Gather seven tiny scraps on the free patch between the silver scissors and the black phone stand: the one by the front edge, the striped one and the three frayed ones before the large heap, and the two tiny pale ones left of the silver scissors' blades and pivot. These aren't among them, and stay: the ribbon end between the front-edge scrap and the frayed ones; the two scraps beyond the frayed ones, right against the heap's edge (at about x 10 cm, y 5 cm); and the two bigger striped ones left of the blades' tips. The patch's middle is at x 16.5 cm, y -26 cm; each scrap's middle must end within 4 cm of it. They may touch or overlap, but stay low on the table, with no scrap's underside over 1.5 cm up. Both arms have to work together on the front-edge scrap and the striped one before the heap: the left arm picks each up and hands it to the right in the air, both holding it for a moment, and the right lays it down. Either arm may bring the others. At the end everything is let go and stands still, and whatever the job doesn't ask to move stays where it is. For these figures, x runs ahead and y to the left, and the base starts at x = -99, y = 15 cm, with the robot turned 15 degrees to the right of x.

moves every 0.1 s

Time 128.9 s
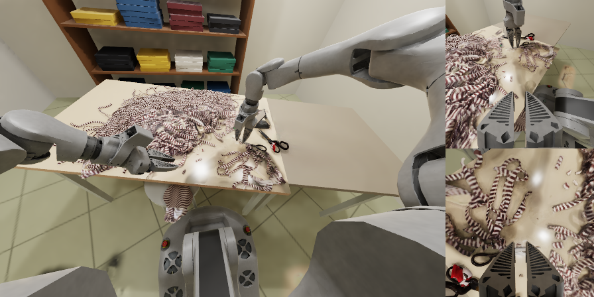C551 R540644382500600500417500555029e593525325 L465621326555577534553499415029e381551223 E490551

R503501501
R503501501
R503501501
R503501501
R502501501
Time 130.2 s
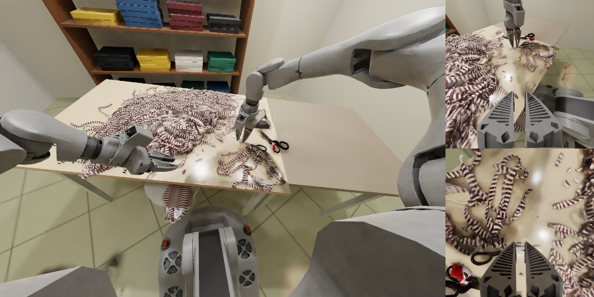C551 R541644383500600502417499556023e593525325 L465621326555577534553499415029e381551223 E490551

R503506498499503500500
R501505496
R500505496
R500505496
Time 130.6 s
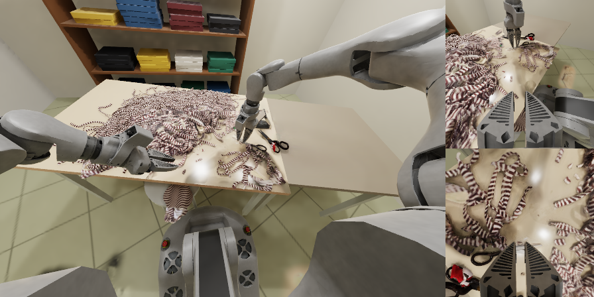C551 R542645383501600502418500558023e593525325 L465621326555577534553499415029e381551223 E490551

R500506496
R499506497
R499505497
R499505497
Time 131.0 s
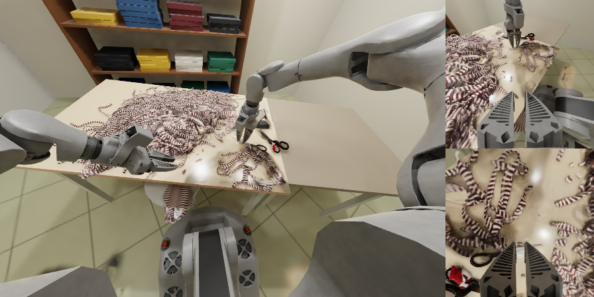C551 R542646383501600501418500558023e593526325 L465621326555577534553499415029e381551223 E490551

R499505497
R499505497
R499505497
R499505497
